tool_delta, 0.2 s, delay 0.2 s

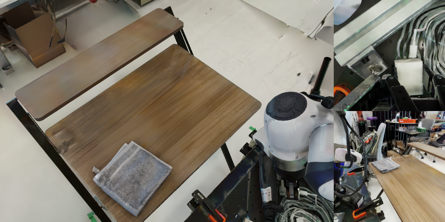R 335 734 254, 34 93 -11, -22 -4 -97, 38. Camera 810, 0 82 57, 100 0 0

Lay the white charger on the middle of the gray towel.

R519501493494506497462
